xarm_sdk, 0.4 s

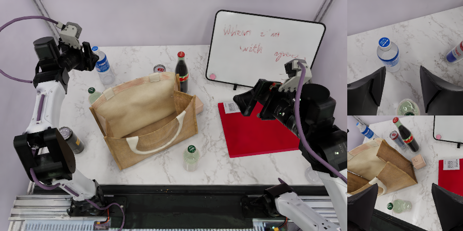R 228 -184 372, 85 41 -33, 25 -86 -45, 85. L 484 340 269, 89 -30 -35, -31 -95 2, 54. Camera -157 -1 970, 48 4 -87, 1 -100 -4
right.set_servo_cartesian([228.0, -184.4, 372.1, -126.3, -56.5, -32.7])
right.set_gripper_position(850)
left.set_servo_cartesian([484.3, 340.0, 269.2, 177.2, -69.7, -15.7])
left.set_gripper_position(542)

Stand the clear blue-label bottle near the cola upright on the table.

right.set_servo_cartesian([228.0, -184.4, 372.2, -126.3, -56.5, -32.7])
left.set_servo_cartesian([545.6, 363.7, 231.5, 178.4, -76.4, -5.4])
